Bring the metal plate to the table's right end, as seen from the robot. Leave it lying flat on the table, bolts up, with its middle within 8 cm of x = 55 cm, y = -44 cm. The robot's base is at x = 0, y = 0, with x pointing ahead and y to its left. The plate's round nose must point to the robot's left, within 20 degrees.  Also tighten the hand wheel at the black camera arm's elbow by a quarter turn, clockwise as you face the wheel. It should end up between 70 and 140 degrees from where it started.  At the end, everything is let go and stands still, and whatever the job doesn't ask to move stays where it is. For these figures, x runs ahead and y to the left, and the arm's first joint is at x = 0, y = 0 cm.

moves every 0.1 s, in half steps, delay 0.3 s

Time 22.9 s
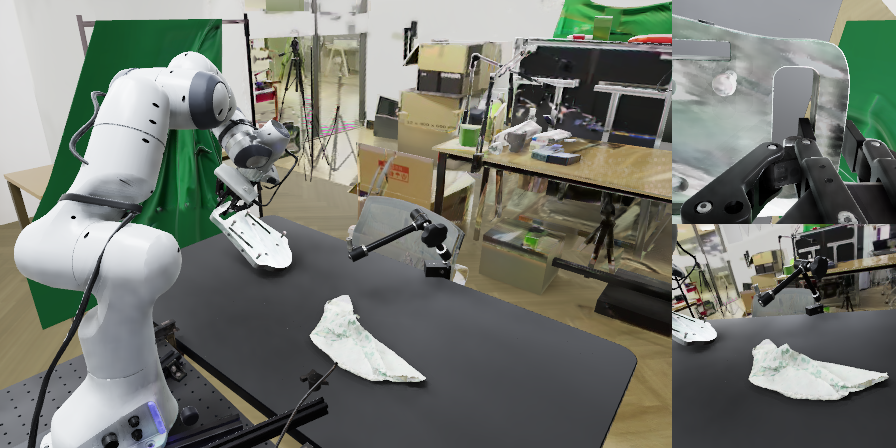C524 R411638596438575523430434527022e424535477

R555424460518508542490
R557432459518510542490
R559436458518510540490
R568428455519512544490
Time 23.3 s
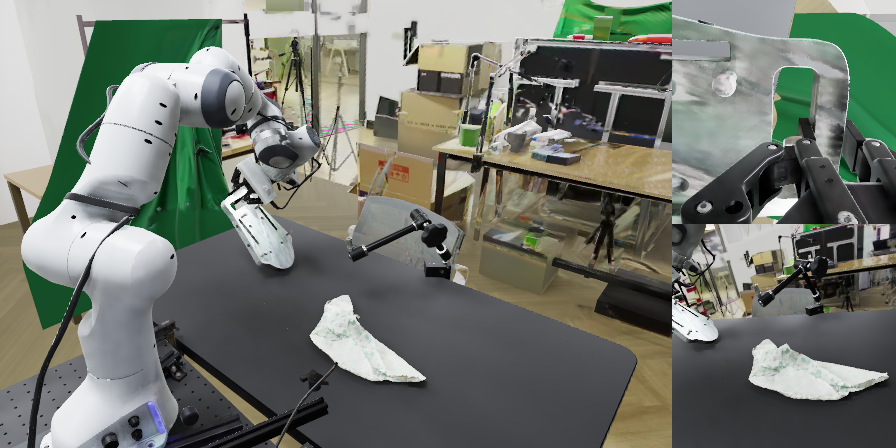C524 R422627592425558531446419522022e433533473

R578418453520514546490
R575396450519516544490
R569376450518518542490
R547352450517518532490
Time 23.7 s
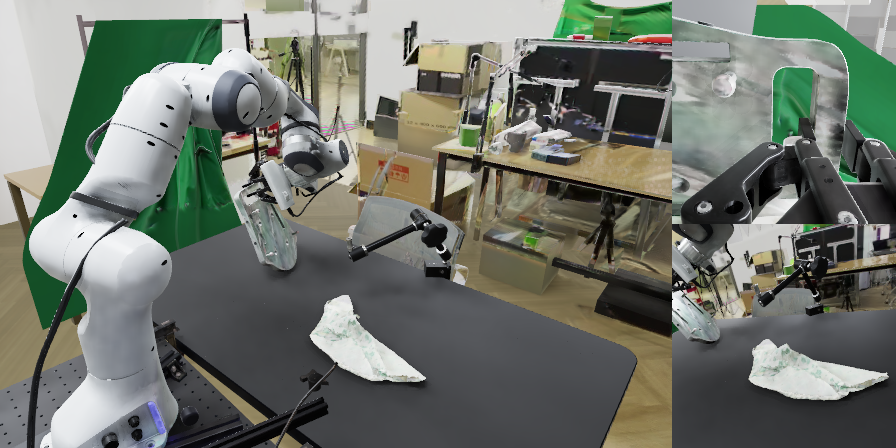C524 R435619586416539538464408515022e442533469

R527324453514518525490
R498332471513512517490
R475348484511508513490
R474334478509512512490
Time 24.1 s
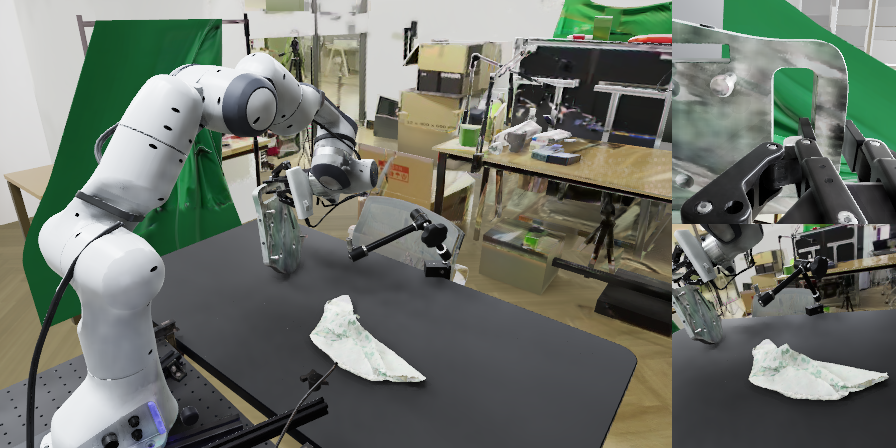C524 R450613578415525547479403513022e448532463

R472356483507510512490
R486334469505516513490
R487352473505514513490
R502330461505520513490
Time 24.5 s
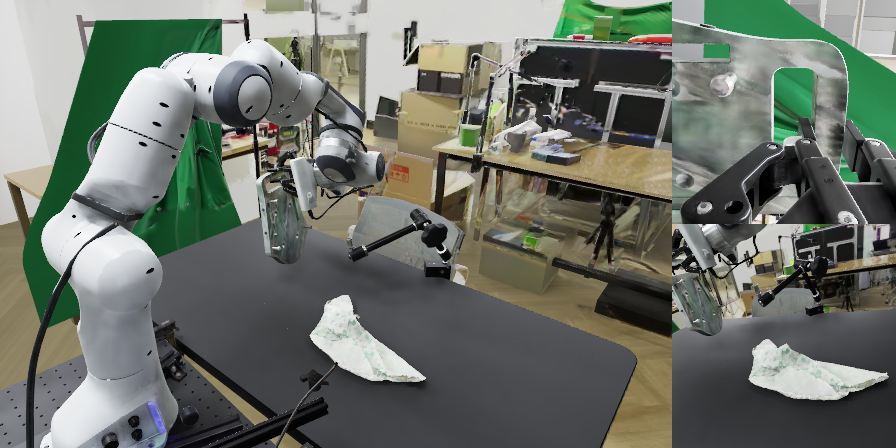C524 R452603575417523550480403511022e447527458

R494350468504516511490
R501330457504520511490
R492350467504516511490
R503336456507522512490
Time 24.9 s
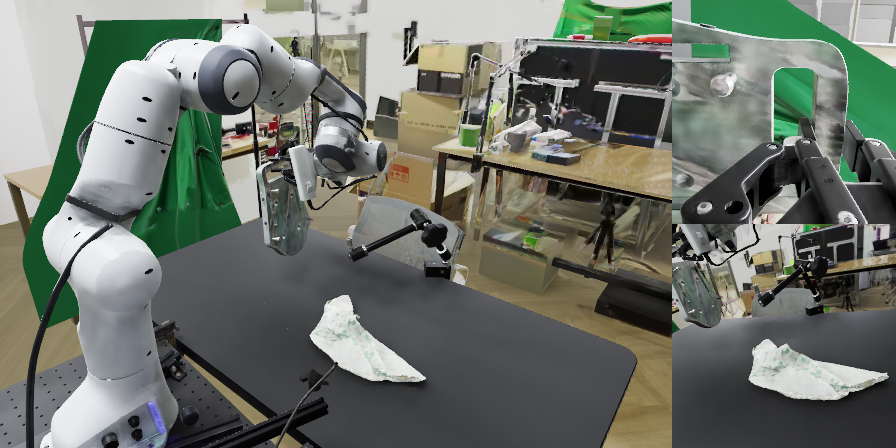C524 R455593571420523555481403512022e443521452

R494356466507518512490
R507342457507522512490
R498360467507518512490
R515346454507522512490
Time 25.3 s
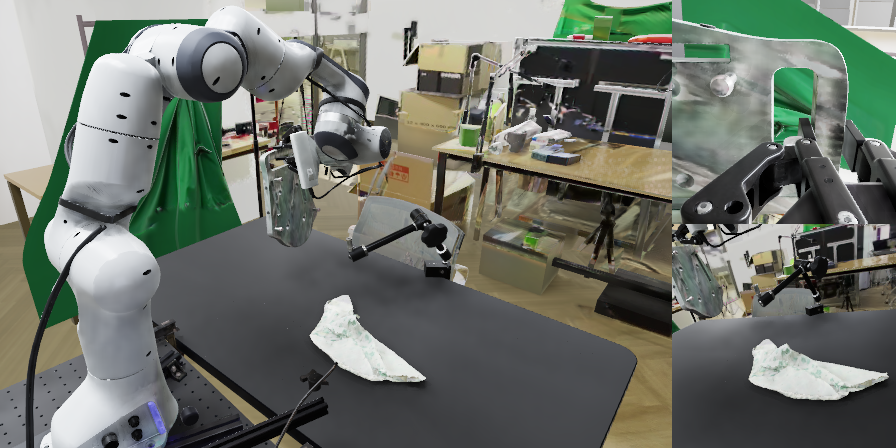C524 R459584566424523560481403513022e439515446

R504364464507518512490
R518350452507522512490
R533342440509526512490
R520354452509522512490
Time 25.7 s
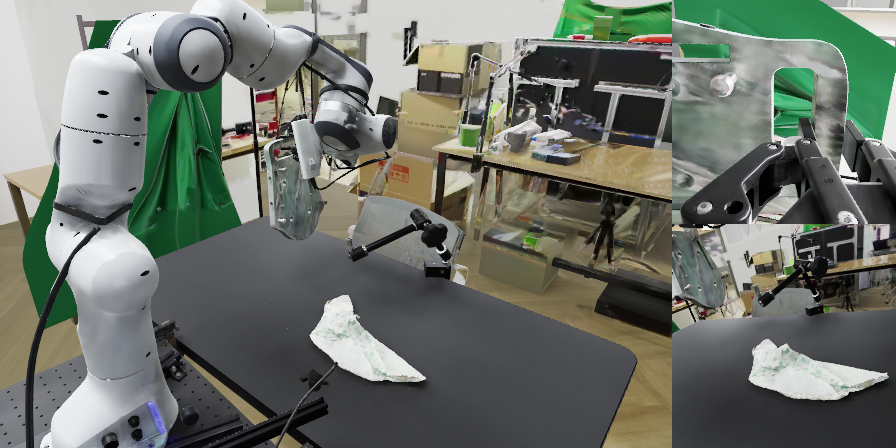C524 R464576561428523566482403515022e435511440

R531348441511524511490
R531356441511524511490
R533362440511524511490
R532370443511522511490
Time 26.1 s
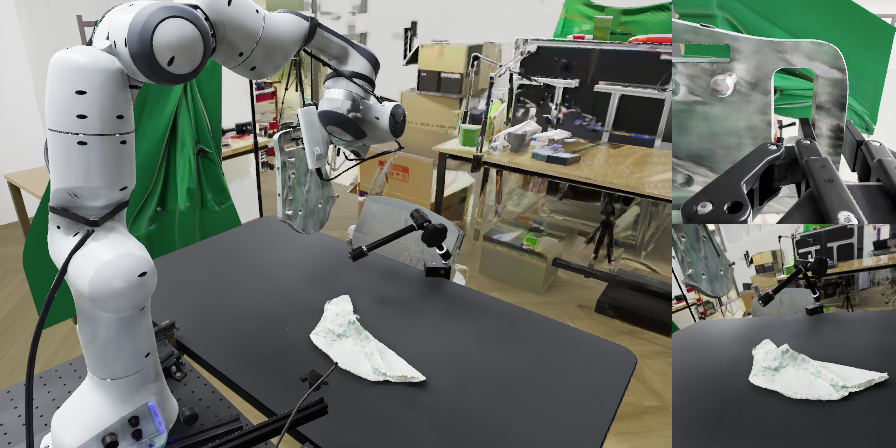C524 R473567554435524572483403517022e431508434

R517380455511518513490
R510388464511514513490
R502396471511512511490
R500400477511510511490
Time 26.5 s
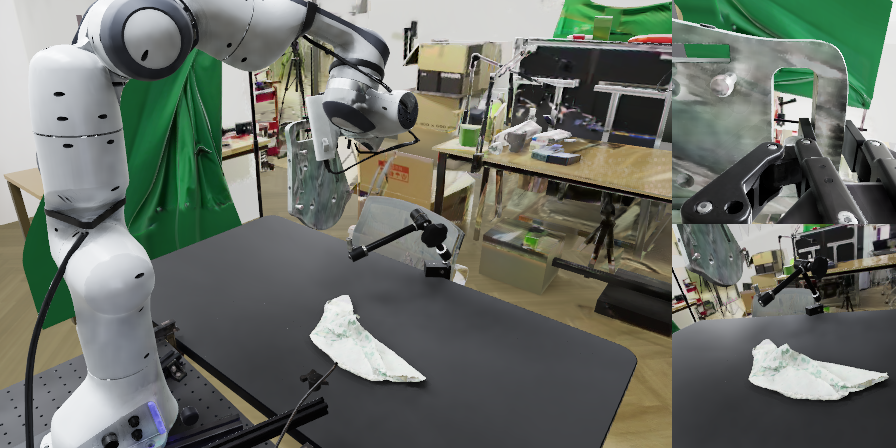C524 R482561545442524578485403519022e428506429

R497402480511510511490
R493402481512508510490
R492402484512508508490
R490402485512508508490
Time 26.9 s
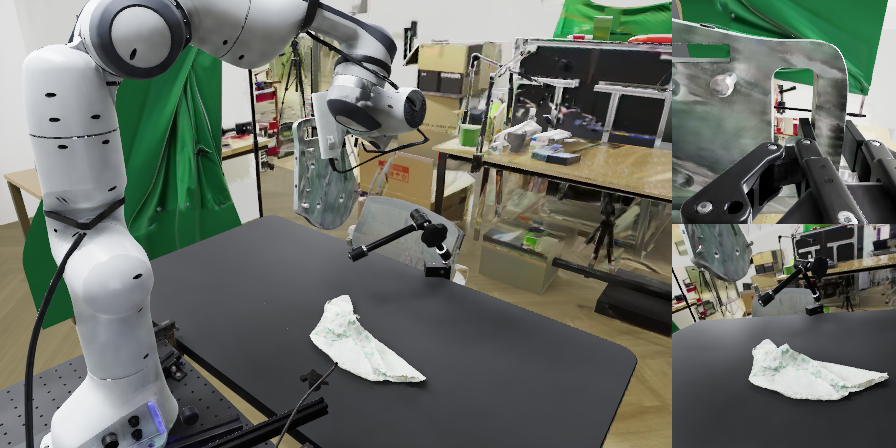C524 R487559542445524580486403519022e428506427

R488402485512508508490
R486402486512508508490
R486402486512508508490
R481404490510506509490
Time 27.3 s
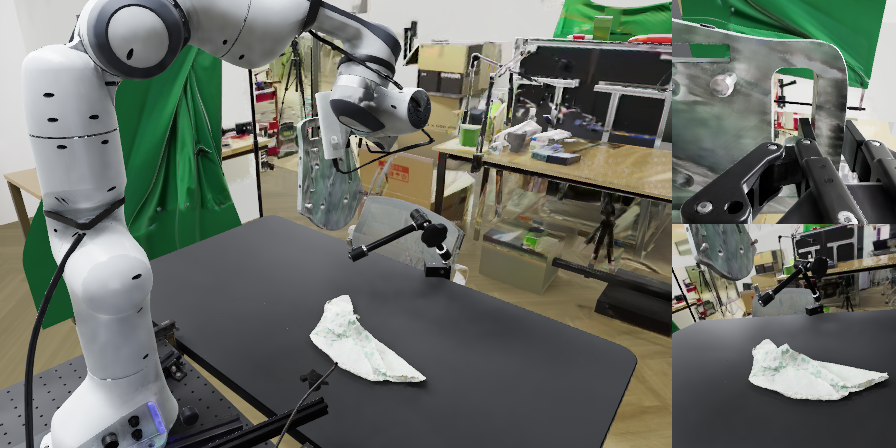C524 R489558540447524581487403519022e428506426

R478406493511506511490
R475408497510504509490
R475408497512504508490
R475408497512504508490
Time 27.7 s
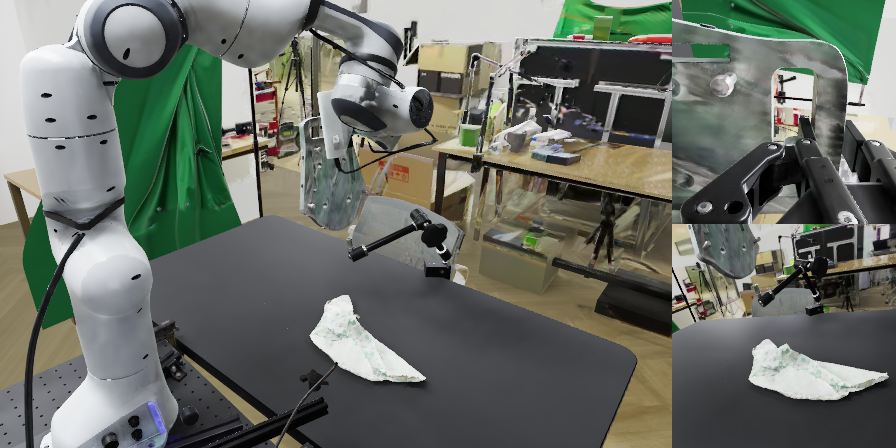C524 R491558538448524582487403520022e427505426

R475408497512504508490
R476412498512504508490
R480428497508504505490
R486452497505502502490
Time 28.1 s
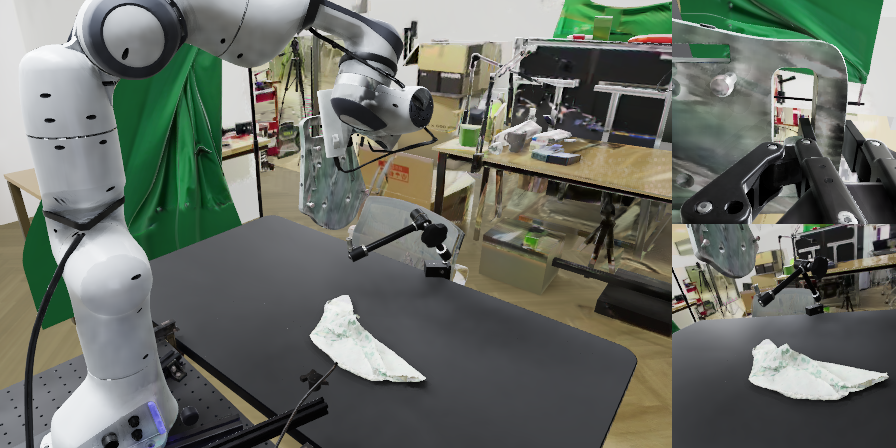C524 R490555538448522582489402519022e426505425

R493480498
hold
R505512507
R510514509
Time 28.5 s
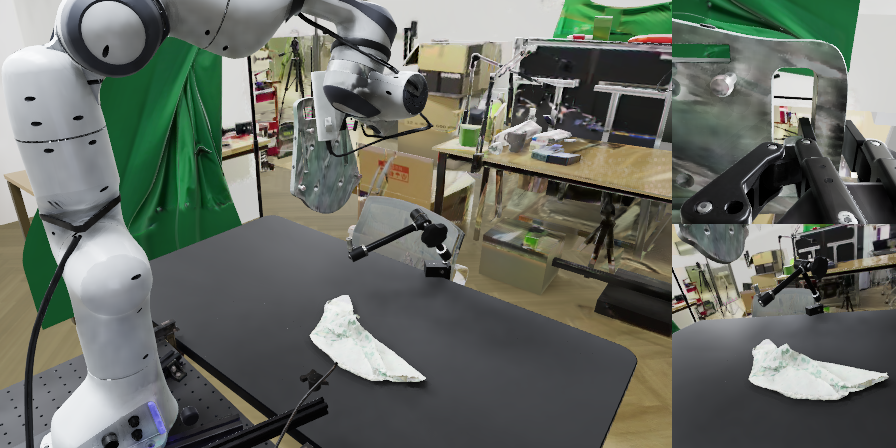C524 R487545537448518584491402515022e422504422

R510510509
R512504510
R512500508
R511498506
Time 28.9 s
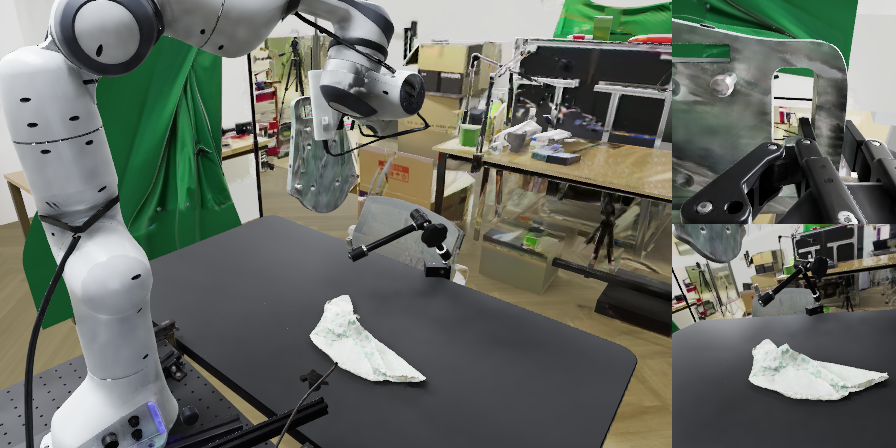C524 R486546537448517584492402516022e422504421

R508496505
R506498504
R503500503
hold
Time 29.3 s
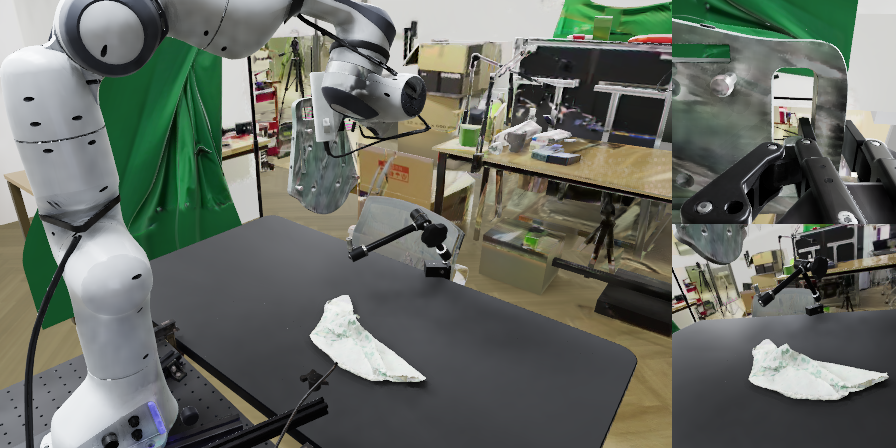C524 R487546538448517584492401515022e423504422

hold
hold
hold
hold
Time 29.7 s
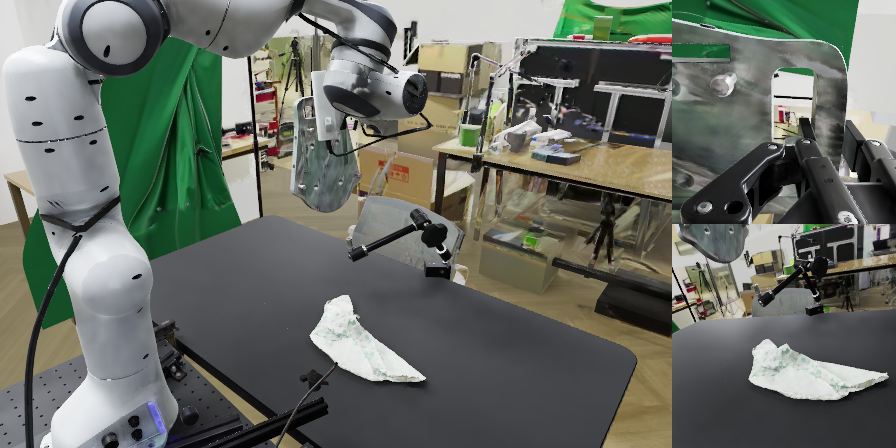C524 R488546538448517584491402515022e423504422

hold
R512498487500504500490
R525494476500508500490
R548496458500512500490
R564496443500516500490
R568498438500516500490
R571504434500518500490
R571510434500516500490
R568516438500516500490
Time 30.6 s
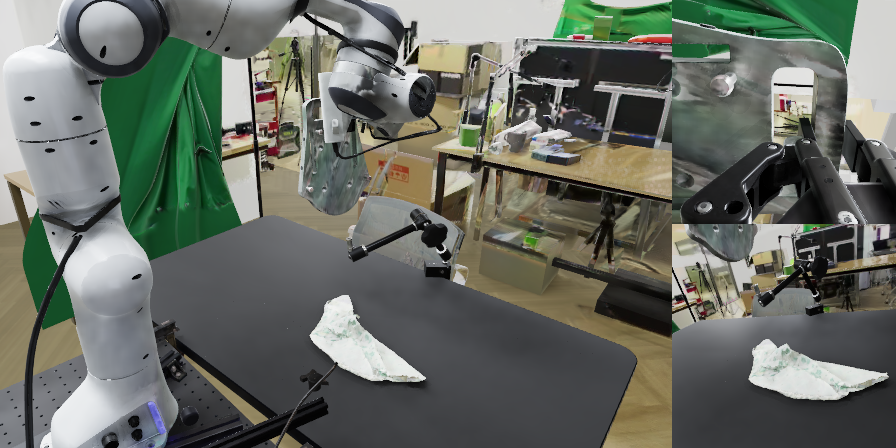C524 R496546532455517587492401515022e424504421

R569526439500516500490
R567532440500516500490
R568534442500516500490
R566538443500516500490
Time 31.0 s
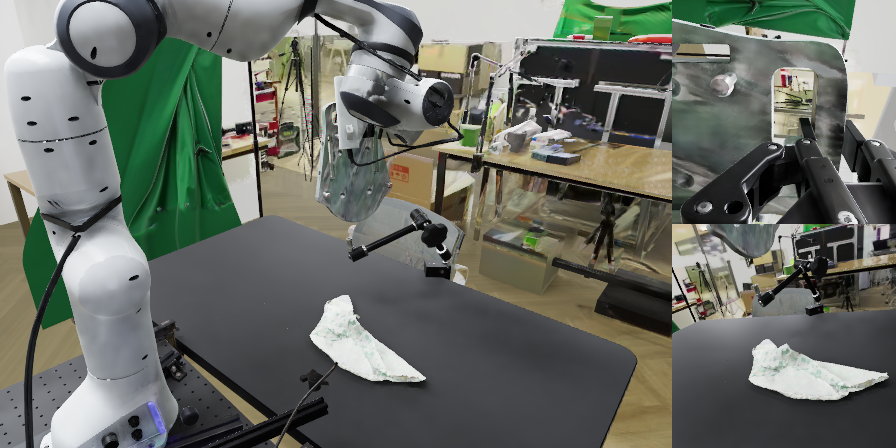C524 R508547523463517591494401516022e425504420

R567540445500516500490
R565540445501516502490
R563542446503516501490
R563544446503516501490
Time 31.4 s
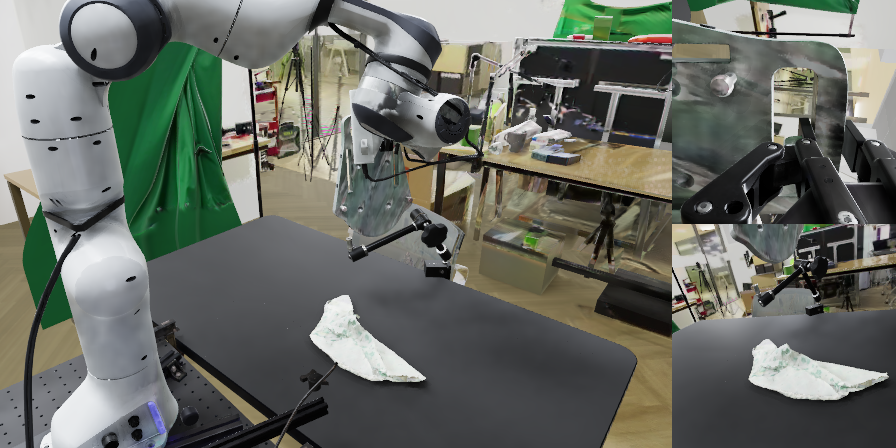C524 R519553514472518594495402517022e428505420

R562546449503516501490
R559548447503518501490
R559550447502518499490
R555550449502516499490
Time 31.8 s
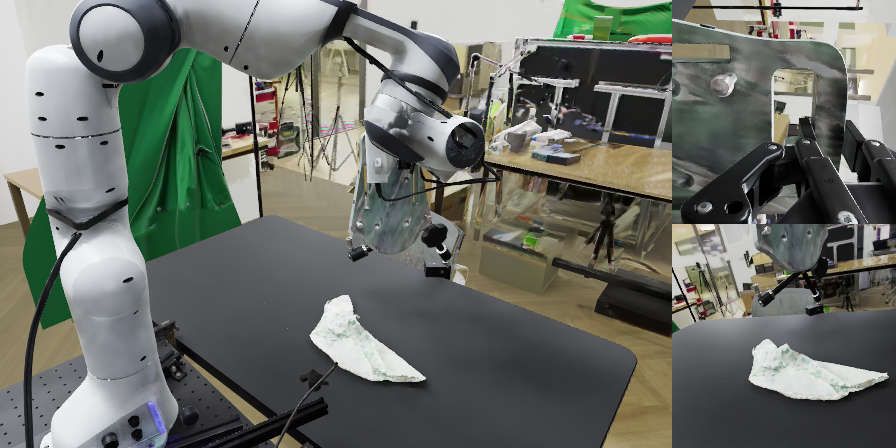C524 R530561506480518596496402518022e433506421

R553552448503516501490
R550556447503516501490
R548556447503516501490
R547560448502514499490
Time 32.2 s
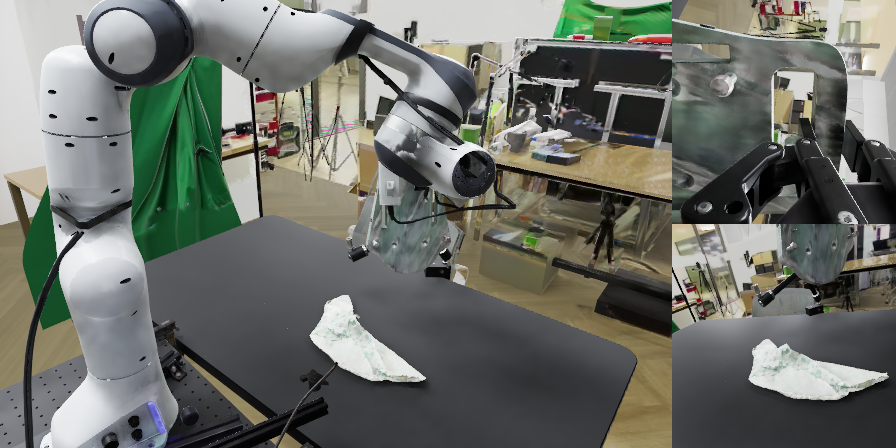C524 R539569499490518598498402518022e437508422

R545560449502514499490
R543560449503512501490
R544564451503512501490
R542566454500512500490
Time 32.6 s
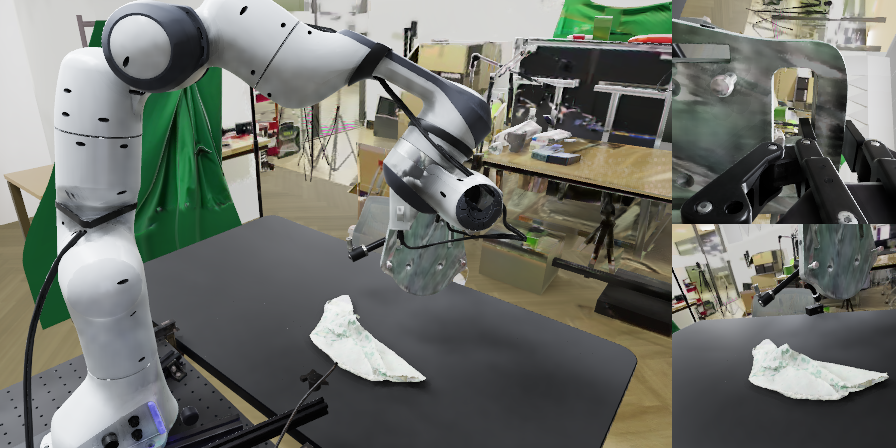C524 R548579491499519598500402519022e443511423

R541566456500512500490
R540570465496516501490
R539574474492518501490
R538574481490520502490
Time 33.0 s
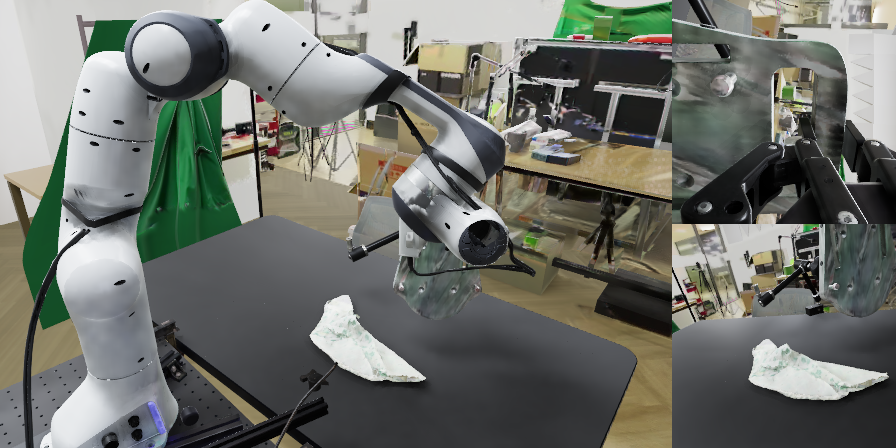C524 R556590485507520598501402520022e449514425

R537574497486522503490
R538572509482526505490
R540570526479528506490
R539566534475530507490
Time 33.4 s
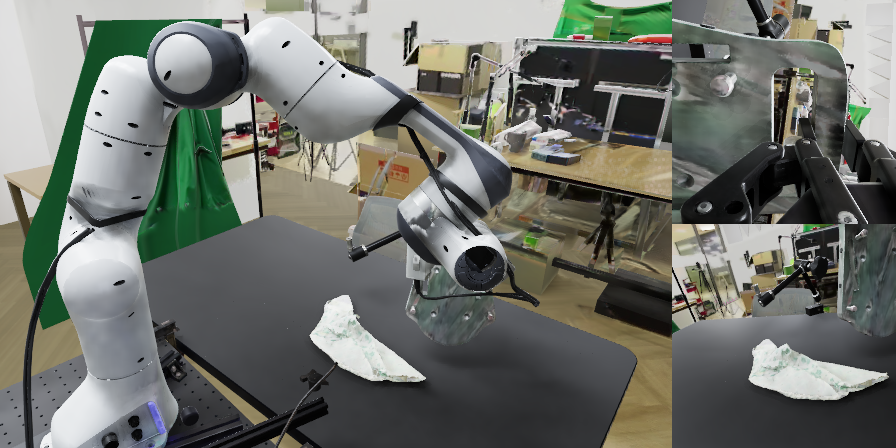C524 R564602481518525595505403525022e453517428

R542562542474532510490
R545558540473534514490
R554552540472536517490
R562550534469538520490
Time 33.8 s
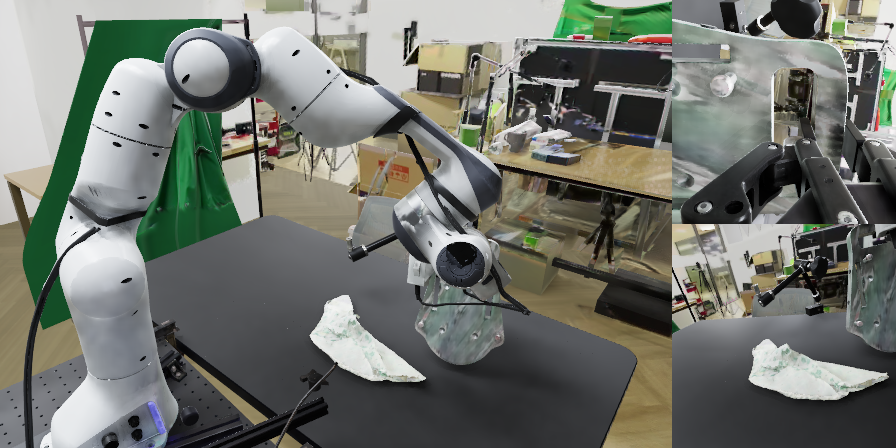C524 R572614486533537587512407535022e455520434

R571550524467540521490
R577554518468540523490
R581560505468538523490
R585564493468538523490
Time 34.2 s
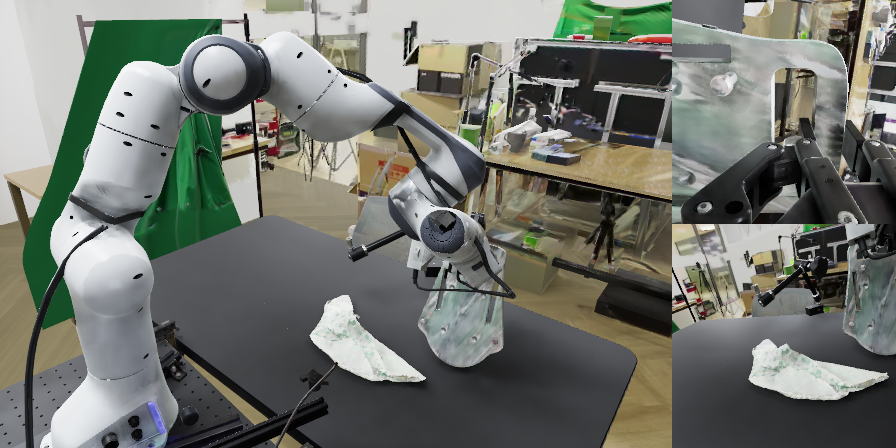C524 R581620494545551573528414543022e455523442

R588566477467538521490
R587566465469538520490
R586564450470540518490
R584564440472540517490
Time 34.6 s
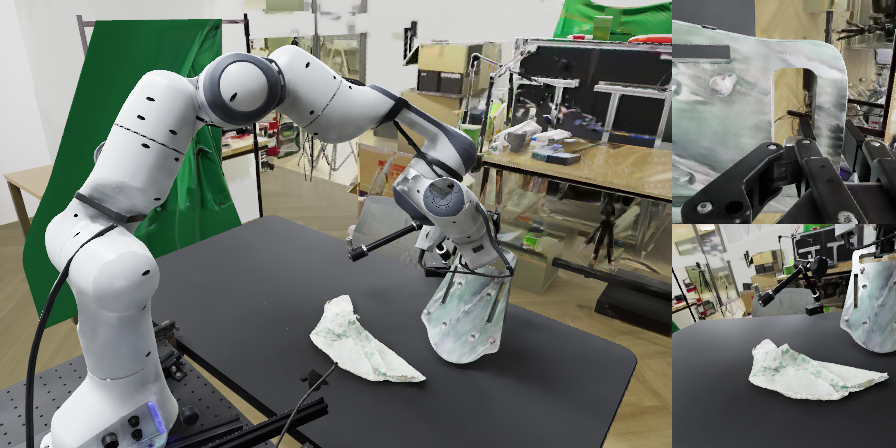C524 R592626498550564558546423545022e458531451

R581562426474542516490
R579562416476544516490
R578562402478548515490
R577562394478548515490
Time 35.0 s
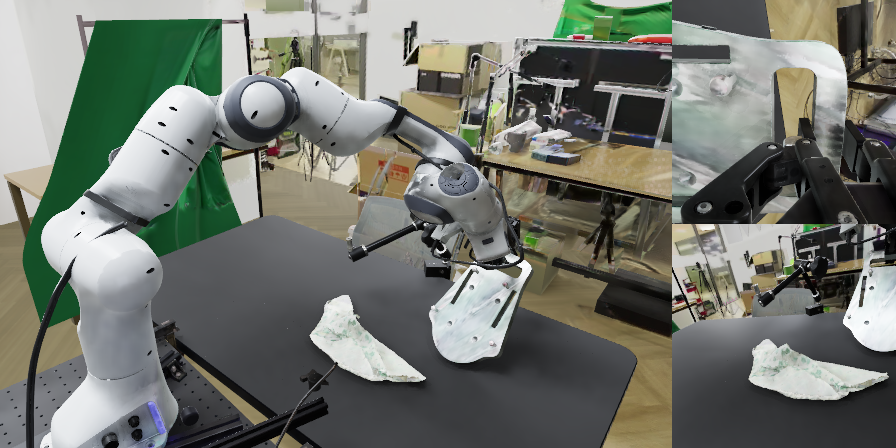C524 R602631496552573543562432540022e462541458

R570564386479548517490
R565566379479548519490
R558566371479548519490
R553568364482548520490
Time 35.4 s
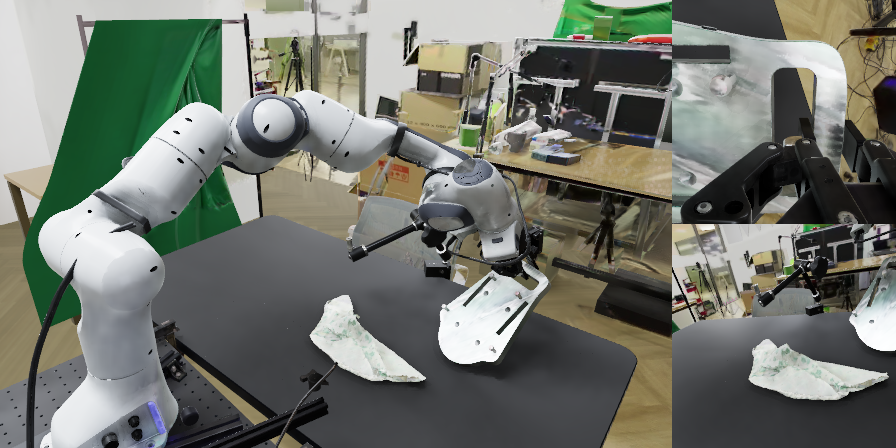C524 R612635488554579527575440526022e466552462

R545568359482546520490
R540568352484546521490
R530558371485534516490
R524558367486534518490
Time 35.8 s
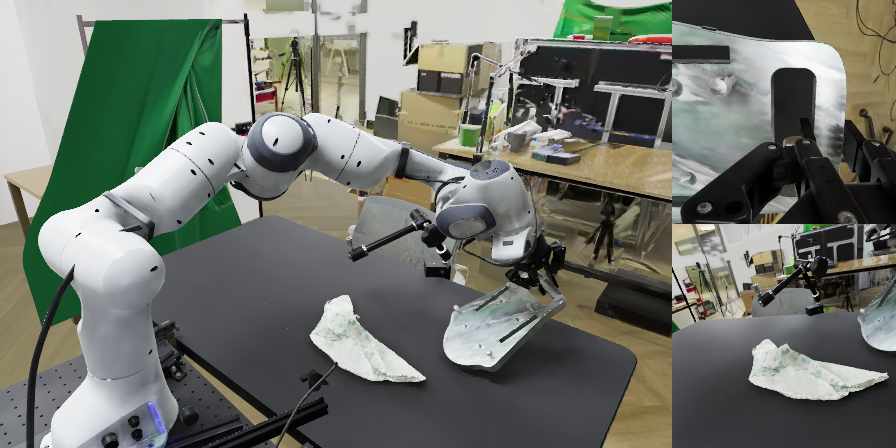C524 R618640478552585513584447508022e470562463

R519560358486538518490
R514562345488542519490
R509554362487532516490
R505554357489534517490
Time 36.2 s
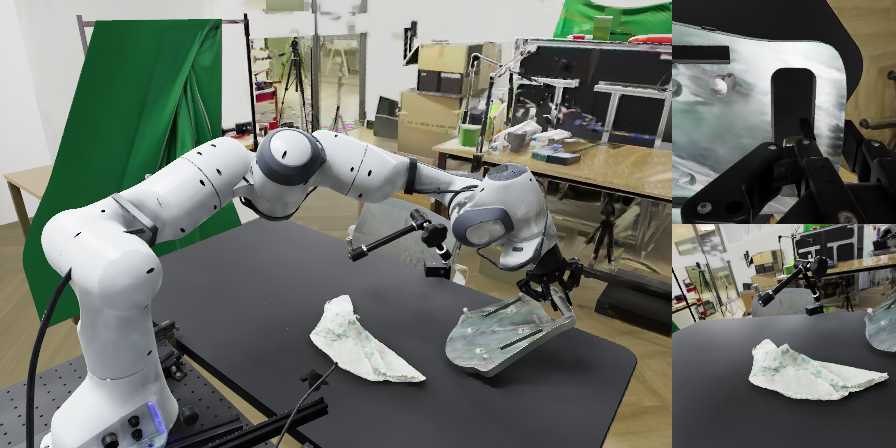C524 R622644468547588504588453493022e475569459

R499556351488536519490
R496550367489530517490
R493552357489532517490
R486554351490536519490
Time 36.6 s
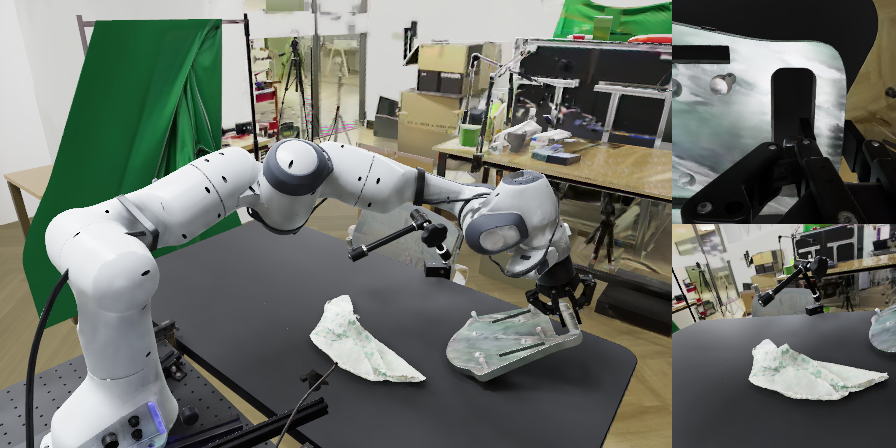C524 R623649458541591498589459478022e478573455

R487548366489530515490
R482550357489532517490
R473554352492536518490
R477548366489530517490
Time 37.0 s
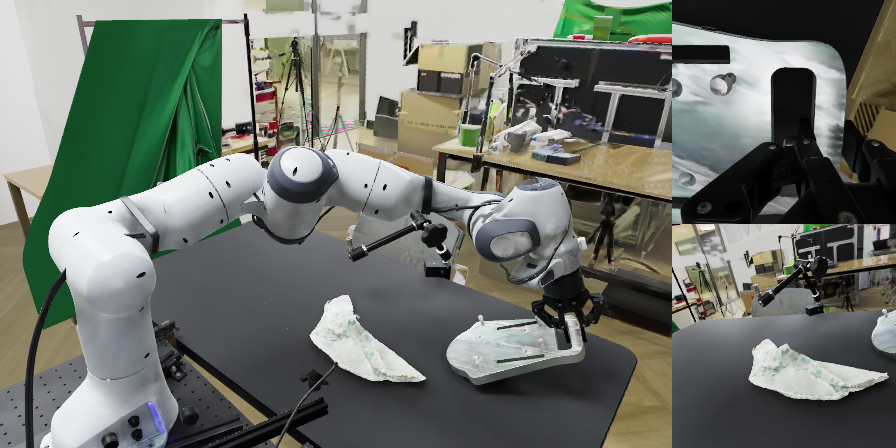C524 R622652449535593494587465465022e480575452

R469550358492532518490
R462556354493536520490
R467548367491530516490
R460552361494532517490
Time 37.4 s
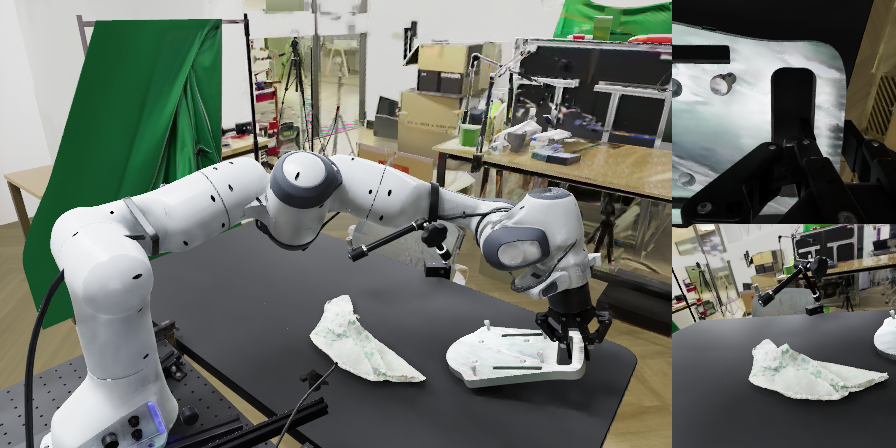C524 R620656441530595492583470453022e482576449

R457552364494530517490
R448562357498534522490
R455556371496526519490
R452562373499526520490
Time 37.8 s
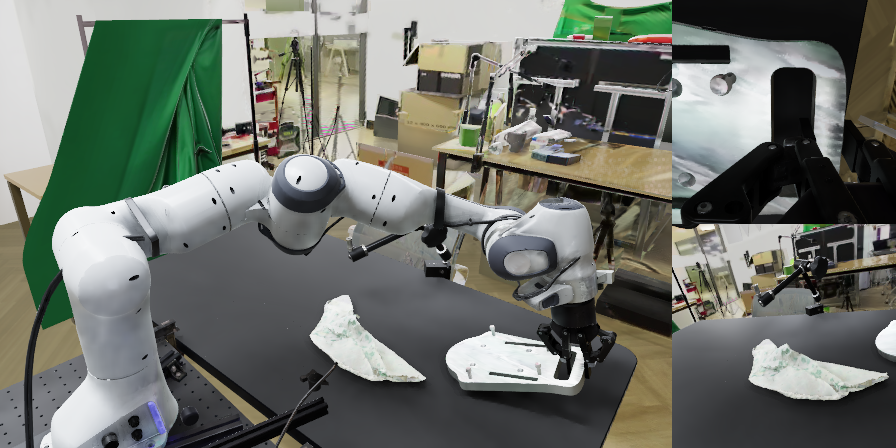C524 R617660433523597491577476441022e483577446

R458556383500522517490
R457562388503520518490
R459566393503518518490
R465560402500514517490
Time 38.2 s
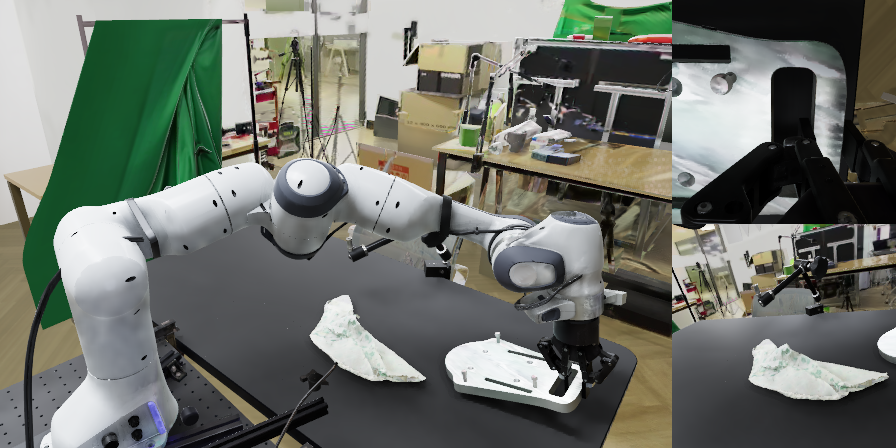C524 R613664426516598491571482432022e485578443

R470562411499510515490
R477560417499508515490
R478558419499506513490
R479560422499504513490
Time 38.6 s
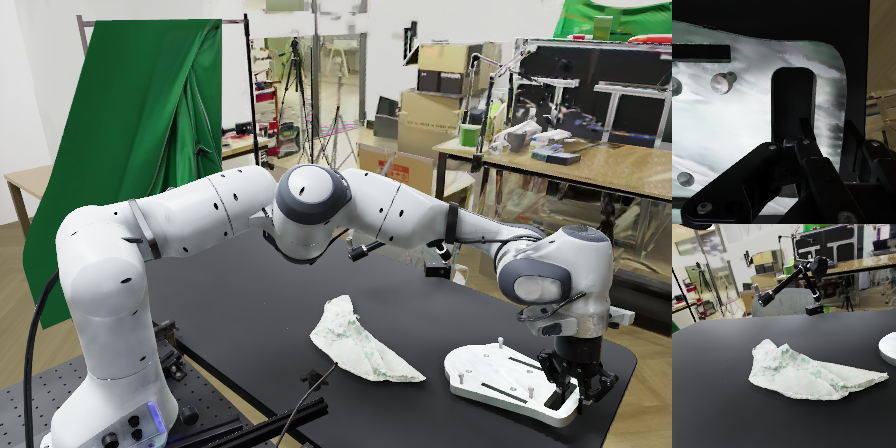C524 R610669422511599495567488427022e486579439

R479558422498504511490
R480558424495504510490
R480552424495504510490
R480550426495504510490
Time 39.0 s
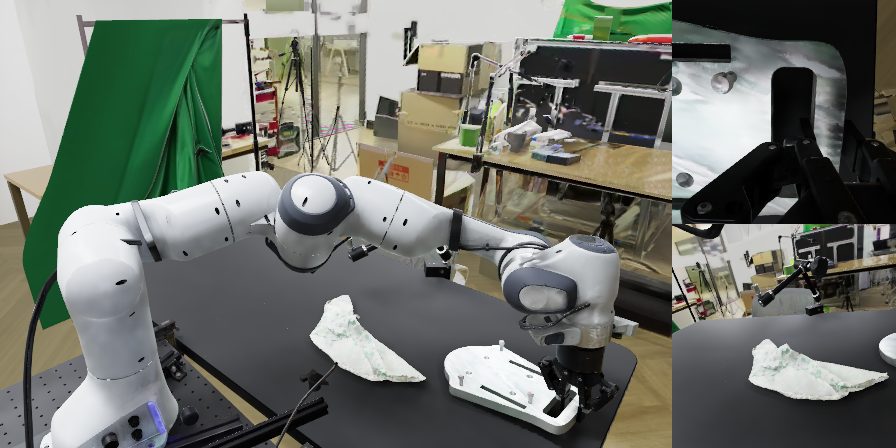C524 R610672421509600497567492426022e487582436

R479550427495504510490
R479548427495504508490
R479546427495504508490
R479542427495504508490
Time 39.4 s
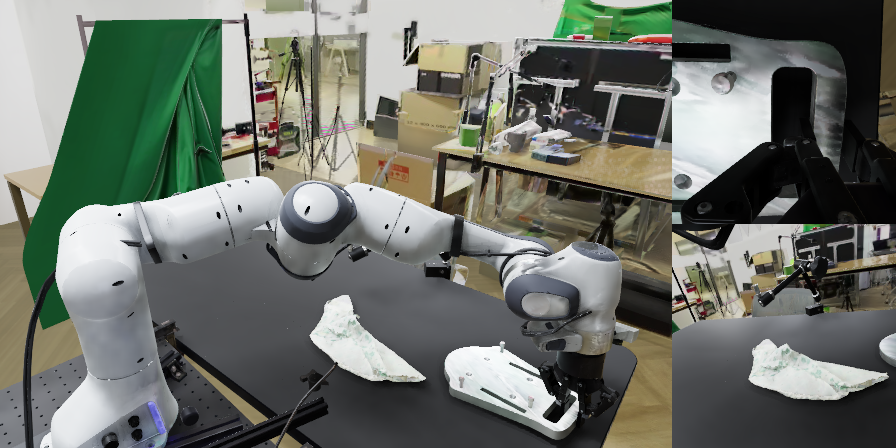C524 R610674420508600498567493426022e488584434

R479540427495504508490
R479538427495506508490
R477538428495506508490
R477536428495506508490
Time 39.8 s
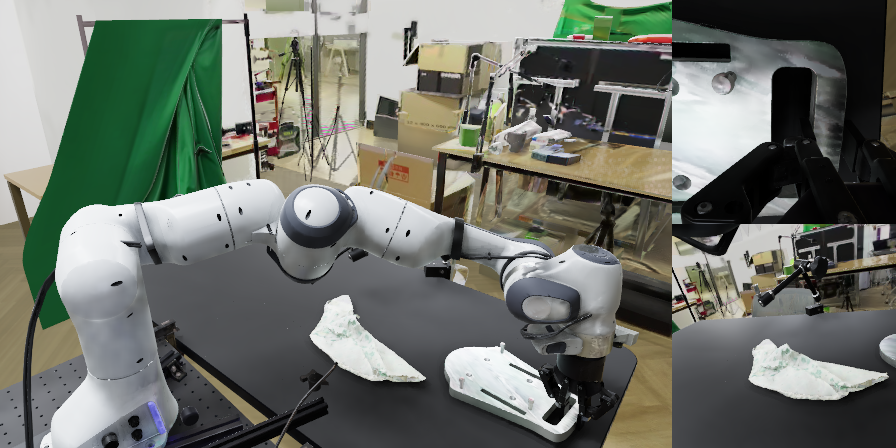C524 R610675420508600498567493426022e488585433

R480532431494504507490
R486520441491500505490
R493508460493498503490
R494508479494498502490
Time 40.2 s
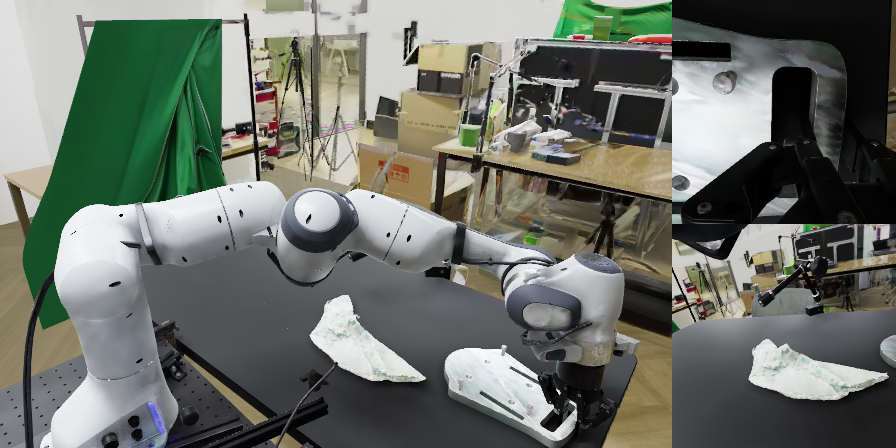C524 R608679416506600498565495424022e488586431

R493508494496496501490
R494508500496496501490
R494508500496496501490
R496508500
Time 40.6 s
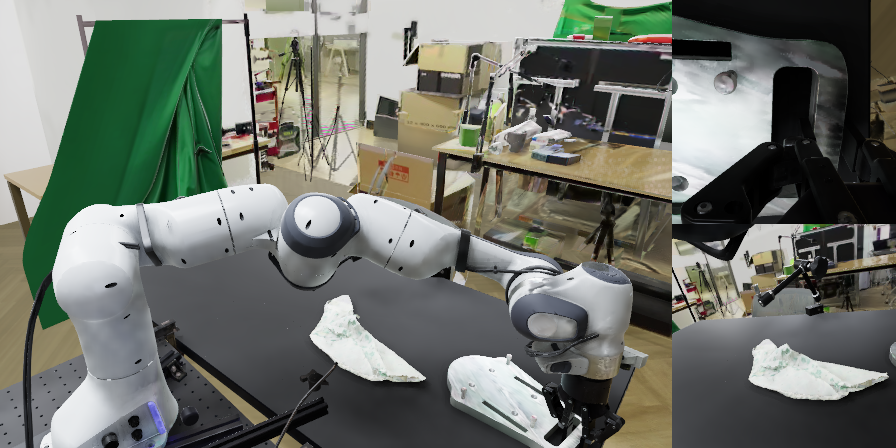C524 R608679411505600497564494424022e489586429

R496508500
R496508500
R496508500
R496508500
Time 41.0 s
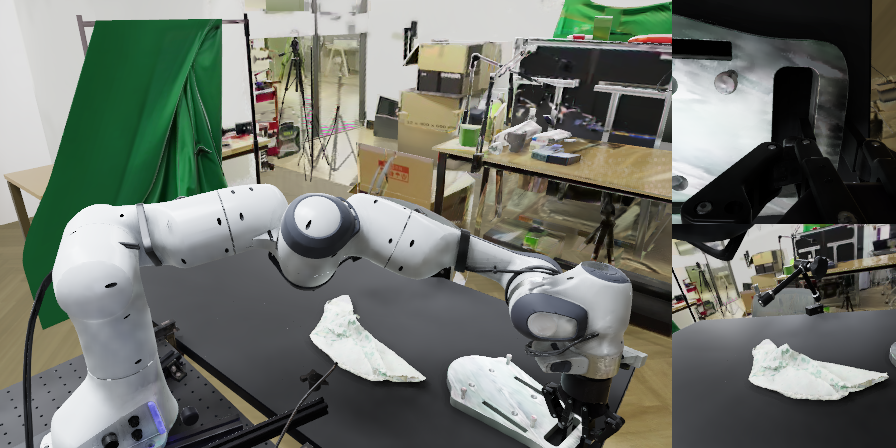C524 R608679411505600496565494424023e489586429

R496508500
R496508500
R496508500
R496508500500498500514
R496508500500498500514
R496506500500500500514
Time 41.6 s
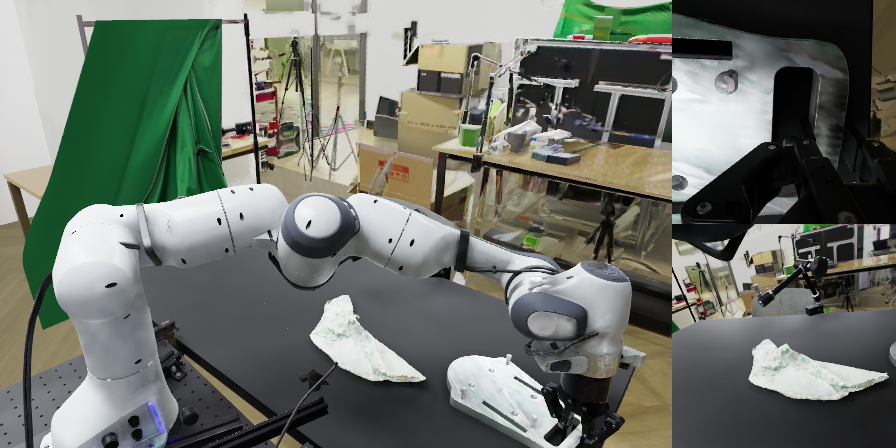C524 R608679411505600495565493424023e489586429

R499502503502504499507
R498488507
R498478507503506501500
R498442507504506500500
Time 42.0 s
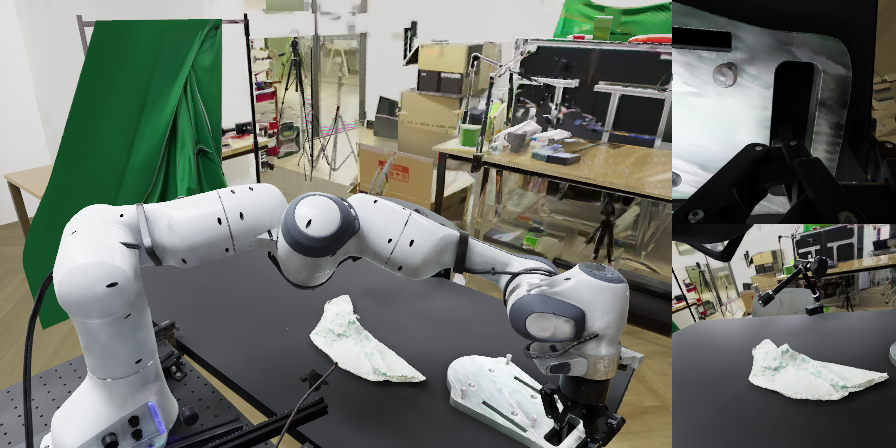C524 R608680410505600494567492426037e488586430

R498404507504506500500
R489370528504506500500
R476346550507506502500
R456348581515500501500
R441362604522496500500
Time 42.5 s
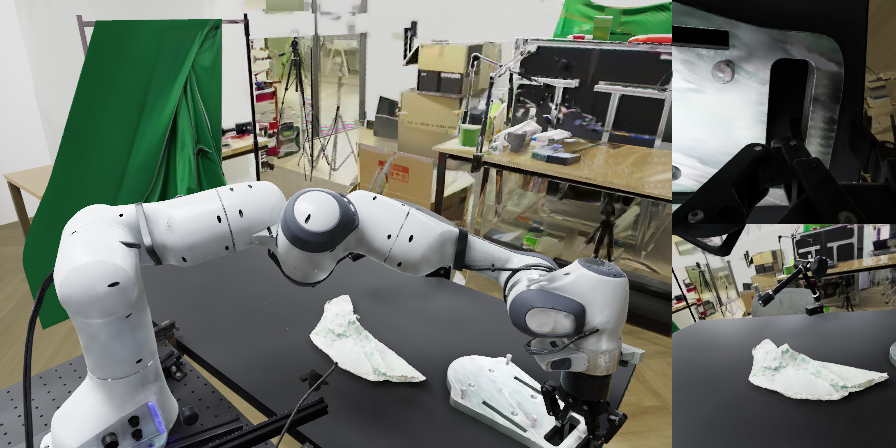C524 R609674410506599492567490427037e487582433

R431390605535490497500
R431414599545484496500e443358541
R436430591554480490500
R442436590560478488500
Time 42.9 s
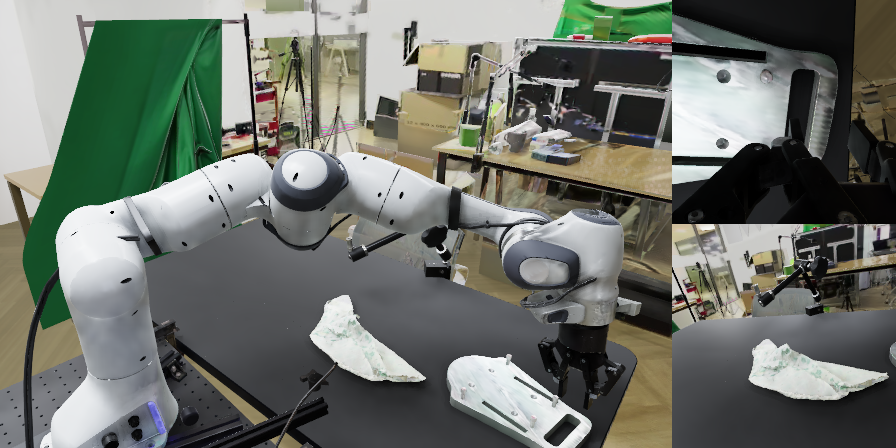C524 R605655422508600495570491429037e483568442

R446436595561478485500
R450432600563478485500
R453430606562478483500
R454428605562476483500
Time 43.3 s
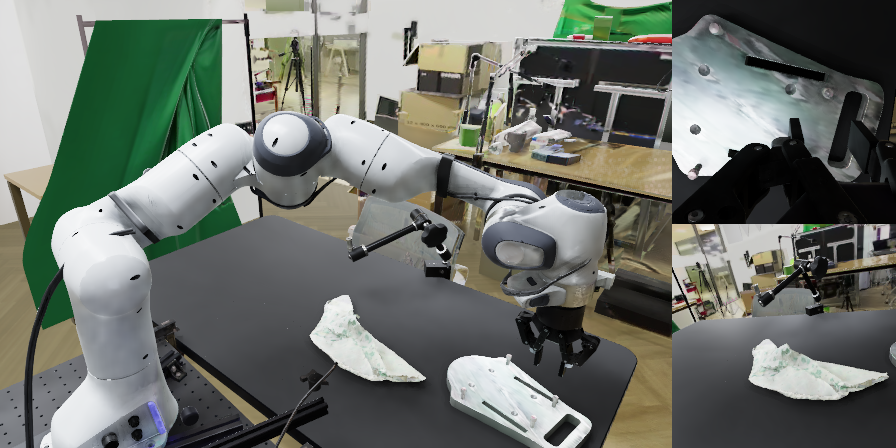C524 R597650432510598517579503439037e477554446

R458428604562476483500
R459426601560476484500
R460426599563476485500
R460424599563476485500
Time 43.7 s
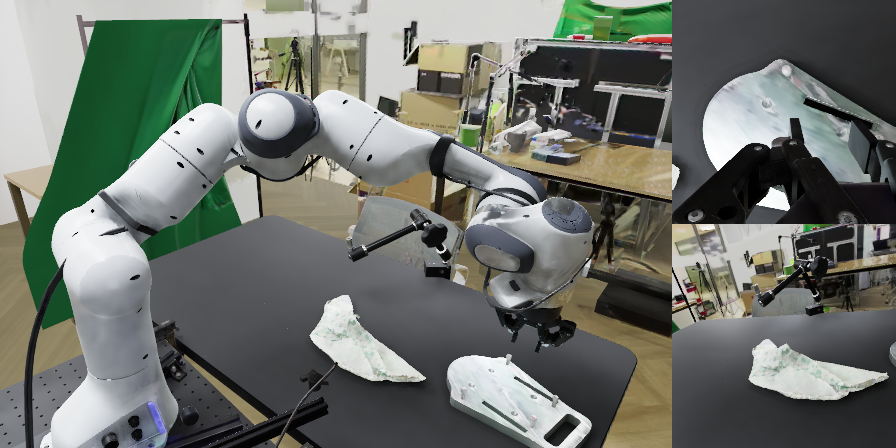C524 R591646446512590542587510453037e474545444

R464424597563476485500
R465426595560476484500
R467428594560476484500
R469428593560476484500
